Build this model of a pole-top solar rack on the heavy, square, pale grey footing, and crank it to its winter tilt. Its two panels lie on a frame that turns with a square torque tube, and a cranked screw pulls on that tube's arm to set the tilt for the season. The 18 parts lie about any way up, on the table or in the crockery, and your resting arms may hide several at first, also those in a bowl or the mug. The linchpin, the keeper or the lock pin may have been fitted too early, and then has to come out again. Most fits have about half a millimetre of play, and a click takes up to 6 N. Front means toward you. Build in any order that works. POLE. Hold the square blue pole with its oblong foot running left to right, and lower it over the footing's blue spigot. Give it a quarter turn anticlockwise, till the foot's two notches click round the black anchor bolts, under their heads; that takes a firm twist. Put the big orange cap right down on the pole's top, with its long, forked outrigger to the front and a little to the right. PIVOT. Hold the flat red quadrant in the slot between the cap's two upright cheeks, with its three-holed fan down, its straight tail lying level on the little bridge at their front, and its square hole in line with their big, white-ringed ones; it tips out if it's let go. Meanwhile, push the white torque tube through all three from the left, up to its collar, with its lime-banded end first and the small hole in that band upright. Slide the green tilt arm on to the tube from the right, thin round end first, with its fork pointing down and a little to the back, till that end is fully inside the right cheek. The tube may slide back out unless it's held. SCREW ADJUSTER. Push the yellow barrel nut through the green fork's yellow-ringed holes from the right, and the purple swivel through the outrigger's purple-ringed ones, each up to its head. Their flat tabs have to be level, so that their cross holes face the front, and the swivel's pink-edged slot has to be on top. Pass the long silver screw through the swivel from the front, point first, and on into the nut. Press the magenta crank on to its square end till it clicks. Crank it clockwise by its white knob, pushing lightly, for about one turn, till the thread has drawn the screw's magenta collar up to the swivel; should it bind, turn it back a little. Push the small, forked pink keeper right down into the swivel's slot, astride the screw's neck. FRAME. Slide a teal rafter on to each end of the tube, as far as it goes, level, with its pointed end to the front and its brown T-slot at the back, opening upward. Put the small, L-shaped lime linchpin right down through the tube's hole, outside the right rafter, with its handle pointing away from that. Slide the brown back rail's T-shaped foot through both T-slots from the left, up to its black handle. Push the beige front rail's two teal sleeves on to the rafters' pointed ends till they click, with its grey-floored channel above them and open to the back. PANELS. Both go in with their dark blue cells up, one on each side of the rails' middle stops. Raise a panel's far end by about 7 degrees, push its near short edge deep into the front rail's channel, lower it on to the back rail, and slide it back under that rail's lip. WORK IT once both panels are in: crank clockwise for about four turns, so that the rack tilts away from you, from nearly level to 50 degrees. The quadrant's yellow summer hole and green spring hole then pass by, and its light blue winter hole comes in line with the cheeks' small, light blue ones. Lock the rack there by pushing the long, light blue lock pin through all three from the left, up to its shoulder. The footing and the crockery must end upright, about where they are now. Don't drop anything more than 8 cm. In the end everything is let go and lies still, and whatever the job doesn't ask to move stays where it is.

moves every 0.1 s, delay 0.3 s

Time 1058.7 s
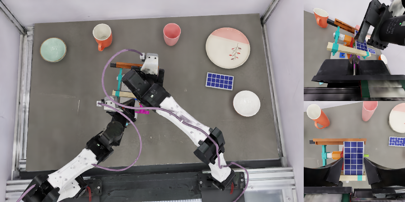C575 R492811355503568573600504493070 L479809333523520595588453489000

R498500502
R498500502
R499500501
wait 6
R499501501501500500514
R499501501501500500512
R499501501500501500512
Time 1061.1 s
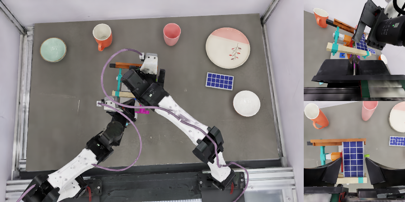C575 R492812355504569573600503491081 L479809333523520595588453489000

R499495501
R499496501
R499497501
R500497501
R500497501
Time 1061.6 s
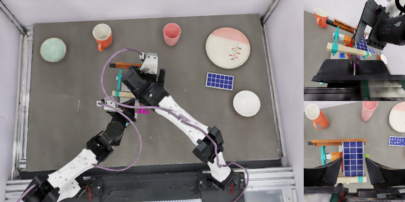C575 R492812356504568573600503492081 L479809333523520595588453489000

R500497501
R499497501
R500497501
R500497501
R500498500
R500498500
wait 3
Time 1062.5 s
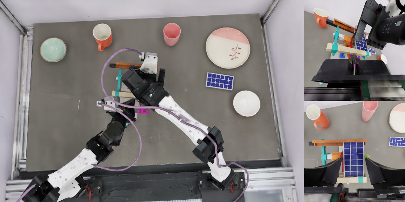C575 R492812356504568573600504492081 L479809333523520595588453489000

hold
hold
hold
hold
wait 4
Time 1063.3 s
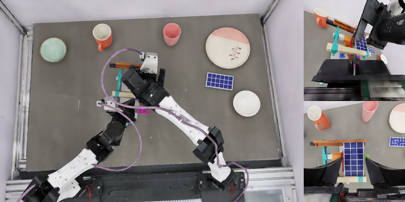C575 R492811356503568574600504492081 L479809333523520595588453489000

R500490490499498498500 L498506486497501501500
R500478481497496496500 L497511473494502501500
R501477482497496496500 L496512473494502502500
R501467491501490500500 L490513472492505500500
R503472500503484501500 L485515474490507500500
R505480502503485501500 L487518478490507500500
R506483506505483503500 L489513482489509499514
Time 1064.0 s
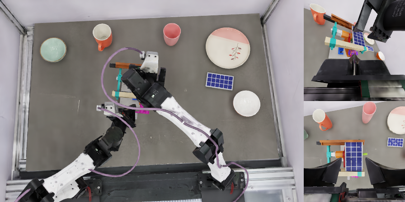C575 R492803354501567575600506494081 L480808327527521594586451486000

R508490511506482504500 L490512489489510498509
R511501510505478502500 L489514491488511497515
R513503511505475502500 L491510491488511496505
R514505510506473502500 L493509491488512496513
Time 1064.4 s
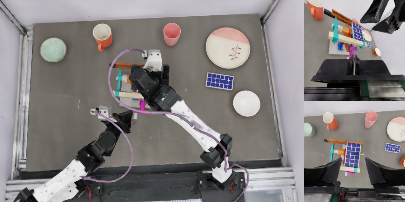C575 R496796353489564576599507509081 L476808321534525590583446484011

R514505509507471503500 L495510492488512496509
R515507507507471503500 L495507493488512496514
R515508507507470503500 L496502494490512495509
R515510507507470503505 L497497494490513494514
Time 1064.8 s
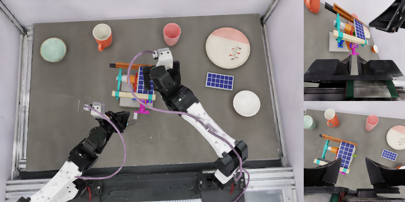C575 R506798356474562574596507528081 L472810321542531585579441483023

R515512506506469503505 L497492496492513493509
R515513505506469503500 L497489497492513492507
R515514503506469503500 L498491497492513493500
R515515502506469503500 L498494497490513493500
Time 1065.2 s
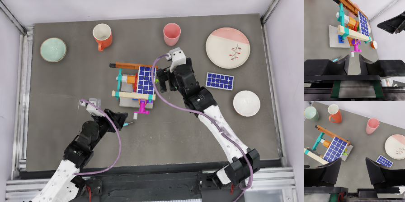C575 R515801358460559570589506545084 L469812320549537579575436483036

R516515501506469503500 L498494496490513493500
R517516501506469504500 L497494497490514493500
R517518500506469504500 L496493497490514493500
R517524499504469504500 L496494498490515493500
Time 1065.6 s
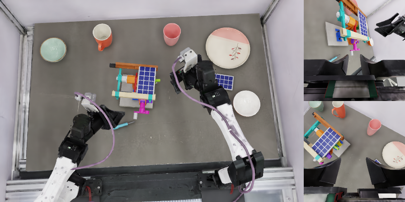C575 R525806360446557562578505563085 L467811321557539572569430483040

R517530499502469504500 L495494498490515493500
R517535497499471504500 L495494497490515493500
R518532497498473504500 L494494497490515493500
R516522497500475505500 L494494497490515492500
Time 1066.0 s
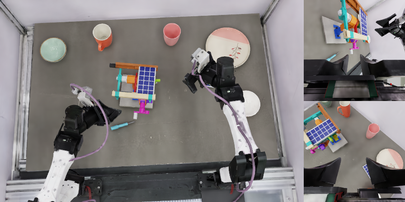C575 R537808363431551552560500580085 L464810322567541562561422486040

R514516497501476506500 L493495497490515492500
R512515495500478507500 L493495497489515492500
R510517494498479507500 L493495497489514491500
R509517493497481508500 L493494497489514491500
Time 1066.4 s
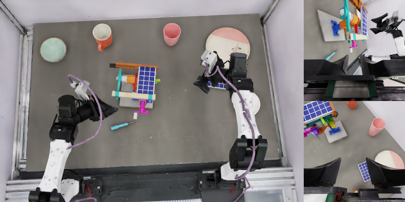C575 R546816365424552539545498589085 L461810324575543551555417489040

R508516492497482508500 L493494496489514490500
R507515491496483509500 L493493497489513490500
R507513491496484509500 L494493497490512490500
R507513492496484510500 L494492497490511490500
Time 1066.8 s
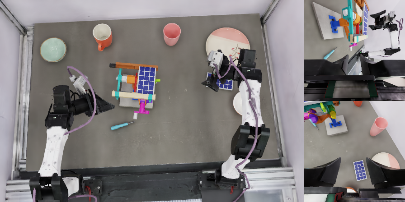C575 R553820367419552528530496595085 L458810327581543539549413493040

R508514492496485510500 L494491497491511491500
R513519496496488510500 L495490498491510491500
R518523500496491510500 L495490497492509491500
R511518498495494510500 L497491494493507491500
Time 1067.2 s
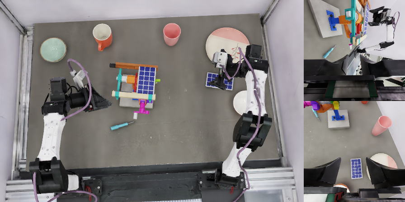C575 R559824369417552518517492598085 L456810329586541529544410497040

R511522500496497510500 L497491496494506491500
R509525501496499509500 L497489499494505491500
R512528507497501508500 L496488503494504491500
R510534507496502508500 L495489509495503492500
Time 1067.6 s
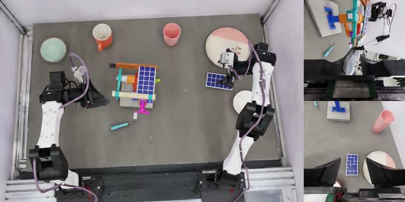C575 R567831371415551513510491599085 L454810330589540521541409499040

R506536505495503508500 L495490512495502492500
R501533503496502508500 L496489515496501492500
R496526501496502508500 L497489510496501493500
R494525496493502509500 L499489509497501493500
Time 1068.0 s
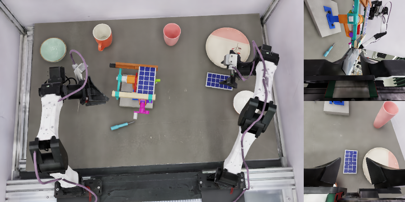C575 R571837374415551514510490599085 L453810334590539518540408500040

R492523493492502510500 L501489508498501493500
R492521492491502510500 L502490509498501493500
R492520491490502510500 L503491508498501494500
R491519490490502510500 L504491508498501494500
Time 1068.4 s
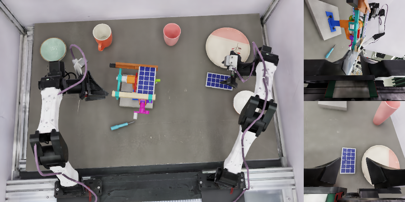C575 R572842376416551515510487599085 L453810338591539517539408501040

R491519490490502510500 L504490507498501494500
R491518489490502510500 L504491508498501494500
R491517490490502510500 L504491508498501494500
R491516490490502510500 L504492505498501494500
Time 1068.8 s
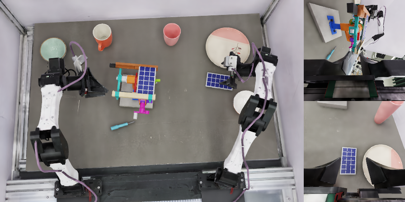C575 R572844375415551515510489599085 L452810341591538517539408501040

R492515491491502510500 L504492502498501494500
R492514491491502510500 L504491500498501494500
R492513491491502510500 L504491499499502494500
R492513491491502510500 L504491499499502494500
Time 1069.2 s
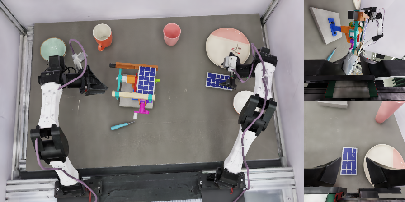C575 R572845375415551514510490599085 L452810344591538518539408501040

R492512491492502509500 L504491499499502494500
R493505492494502507500 L504492498498502495500
R495498496497501504500 L503495497498501496500
R497493500 L502497496498501497500
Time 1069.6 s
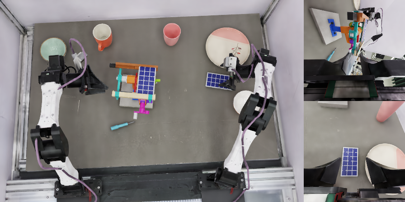C575 R571850374413548512511495599085 L452809345591537518537407500040

R499494501 L501499497
R500495502 L500500498
R501496502 L499502499
R501496502 L499502500
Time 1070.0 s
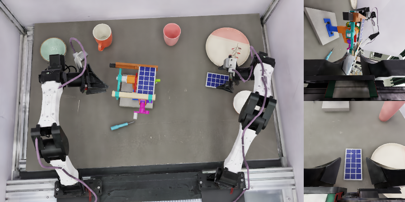C575 R570850372411545512512499599085 L453808344593534516534406501040

R501497502 L499502500
R501497503 L499502500
R501497502
R501497502
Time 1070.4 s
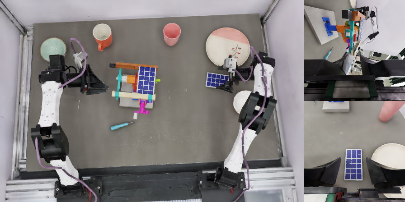C575 R570850372411544511513500599085 L453807344593533516533406502040

R501498501
R501498501
R501498501
R501498501
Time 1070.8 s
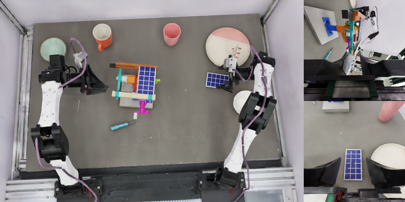C575 R570850372411544512513499599085 L453807344593533516533406501040

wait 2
R501503501
R501507502502501499500
R499511502
R497515500
R496517498
R498516497
R499514498
R498514497499499500500
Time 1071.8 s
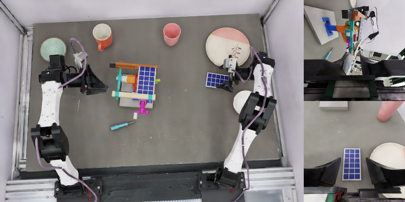C575 R570852373412545514514497599085 L453807344593533516533406502040

R498515496
R497517494497499501500
R497518494497499501500
R497518494497499501500
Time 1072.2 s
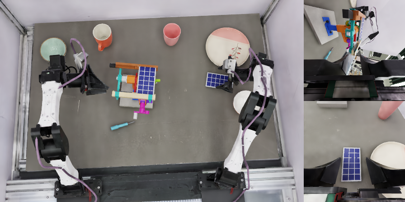C575 R570853373412545514514496599085 L453808344593533516533406502040

R497518494497500501500
R497518494497500501500
R497517494497499501500
R498514495497499501500
R498510497
R498509497
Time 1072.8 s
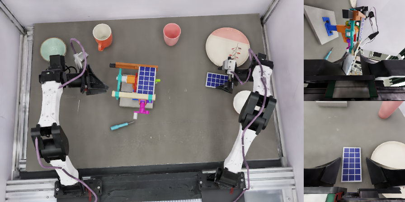C575 R570855373412545514514496599085 L453808344593533516533406502040

R499505498
R499502499
hold
hold
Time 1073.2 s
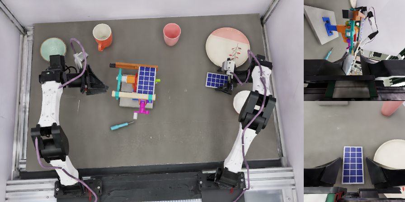C575 R570858372412545513514498599085 L453808344593533516533406502040

R499500499500500500460
R499500499500500500460
R499500499499500500460
R499500499500500500460
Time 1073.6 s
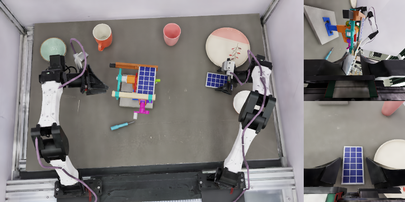C575 R570858372412545513514498599080 L453808344593533516533406502040

R500500499500500500460
R499500499500500500460
hold
hold
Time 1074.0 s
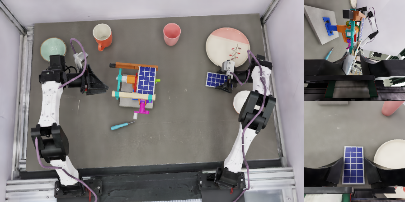C575 R570858372412545513514498599069 L453808344593533516533406502040

hold
hold
hold
hold
R499481497496501501490
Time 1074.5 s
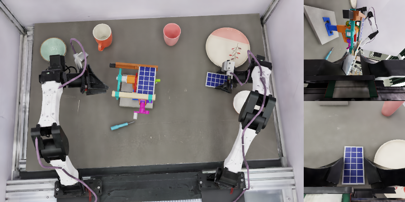C575 R570858372411544513514498599069 L453808344593533516533406502040

R498461494493502502490
R496442500496505502490
R495424510500509501490
R497430514504508500490
R493429519508511500490
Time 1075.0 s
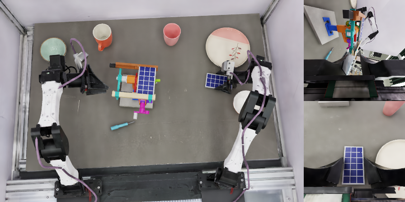C575 R569856370411544511514504599069 L453808344593533516533406502040

R489437520509513501490
R484445518508515502490
R481445516508515503490
R480446517508516503490
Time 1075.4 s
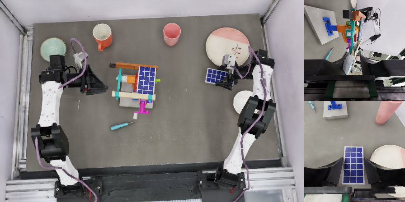C575 R567841372413546518522502598069 L453808344593533516533406502040

R482449517508516503490
R482452516508518503490
R482453517508518503490
R481452517508520503490
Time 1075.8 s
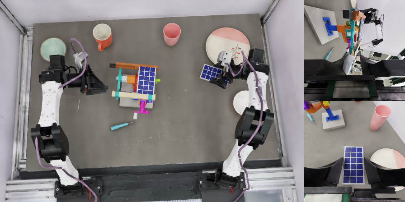C575 R560832371415546528532502595069 L453808344593533516533406502040

R480449519509522503490
R479448518509526504490
R477446518510529504490
R474444517510531504490
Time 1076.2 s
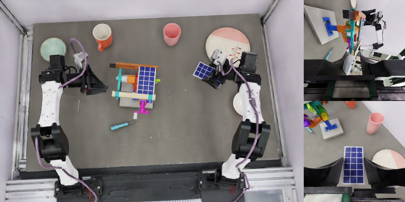C575 R551824370421546541548503588069 L453808344593533516533406502040

R472442517511533504490
R472443515511532504490
R473446514511532504490
R476448514512532505490
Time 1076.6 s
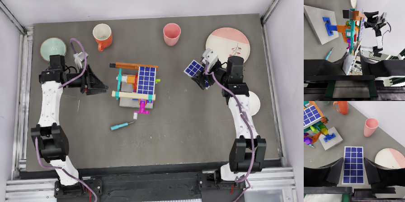C575 R541818369431546555564502577069 L453808344593533516533406502040

R478450513512531505490
R479450513512531505490
R479447513513531505490
R478442514514531506490
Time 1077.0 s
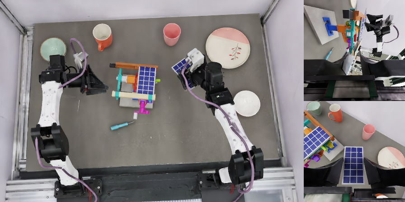C575 R527810366448546571580499559069 L453808344593533516533406502040

R477437515515531507490
R477441515514532507490
R477450513511533507490
R475456510510533506490
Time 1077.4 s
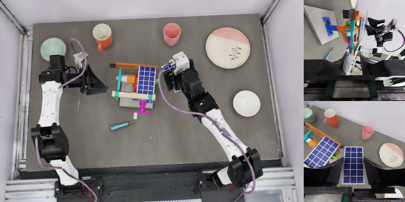C575 R515804364464544582590495542069 L453808344593533516533406502040

R475458508509532506490
R488462508509526506490
R488464507509525506490
R486465506509524506490
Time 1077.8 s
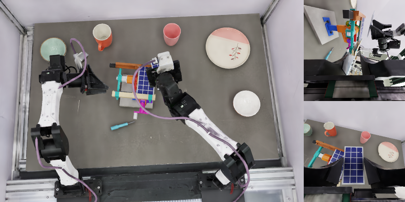C575 R502797363483540590597492522069 L453808344593533516533406502040

R487466508509520506490
R480470504508516507490
R481474502506515505490
R477470506507514507490
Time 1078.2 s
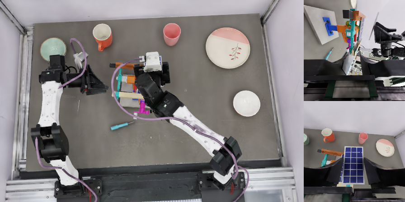C575 R494792363498536593600492506069 L453808344593533516533406502040

R471472505508512507490
R469479504508509508490
R467482505508507509490
R475482507508506510490
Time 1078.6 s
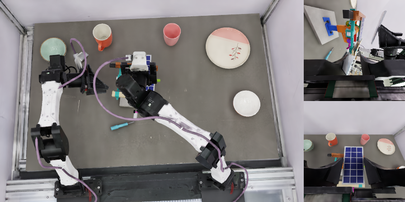C575 R486790362503535594600493499069 L453808344593533516533406502040

R479492508509506511490
R485499508509506511490
R489498510509506512490
R492501509508505510490
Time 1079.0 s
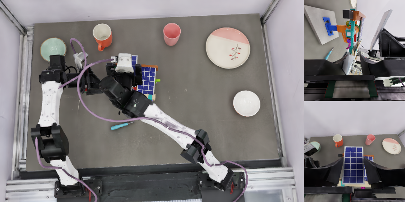C575 R472791362503533594600496498069 L453808344593533516533406502040

R496498509508505510490
R499498508507505509490
R501487507507505509490
R502478507508505510490
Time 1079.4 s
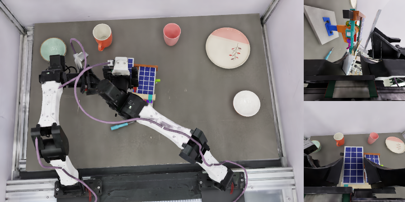C575 R470799362503532595600497498069 L453808344593533516533406502040

R503475507508505510490
R504478506507505509490
R506478505507505508490
R506479504506504507490 L501498500
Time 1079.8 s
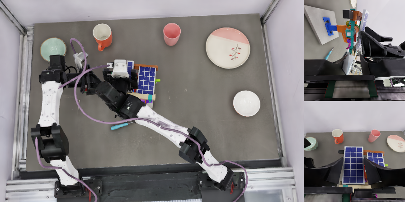C575 R469805362504533594600495498069 L453808344593533516534406502040

R507481504506504506490 L501497500
R506481504505504505490 L501496500
R505479504505503506490 L501496500
R505478504505503506490 L501496500
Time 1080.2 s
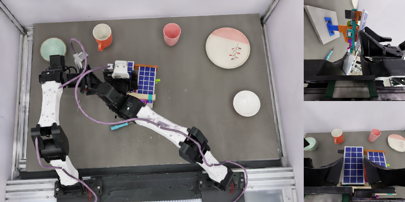C575 R470806362504532594600496497069 L453809344592535516535407502040

R505479504505503505490 L501496500
R505478504505503505490 L501496500
R505479504505503505490 L501496500
R505479504504503505490 L501497500
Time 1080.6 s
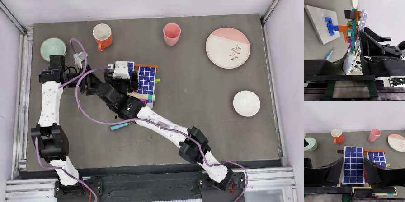C575 R470806362504532595600496497069 L453809344592535516535406502040

R504481504504503505490 L501498500
R503483504504503504490
R502485504503502504490 L499502501
R502486504503502504490 L499503501
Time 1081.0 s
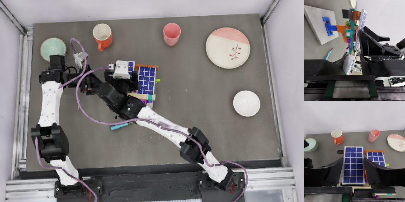C575 R470805362505531595600497496069 L453807344593532516532405501040

R501488503502501503490 L499503501
R500490502502501503490 L499503501
R499493501 L499503501
R499498500 L499503501
